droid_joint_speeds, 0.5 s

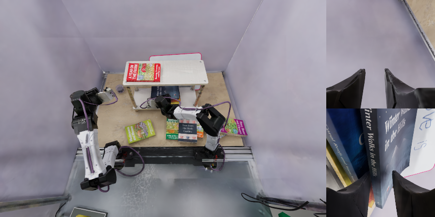R joints 53 105 62 9 39 -62, 381 -26 137, 88 13 -45, 46 -3 89, 32. L joints 17 44 65 -42 3 75, 248 405 360, 90 22 -37, -28 -34 -90, 31. Camera -176 -3 952, 49 1 -87, 0 -100 -1

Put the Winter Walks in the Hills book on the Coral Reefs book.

[0.05, -0.05, -0.05, -0.02, 0.04, 0.04, 0.62, 0.00, 0.00, 0.00, 0.00, 0.00, 0.00, 0.64]
